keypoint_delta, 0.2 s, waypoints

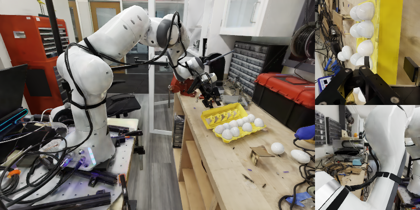R 341 386 776, 26 51 -82, -21 86 47, 58. Camera 467, 1 44 90, 100 -2 0

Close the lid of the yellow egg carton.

R505510486504502499499507507
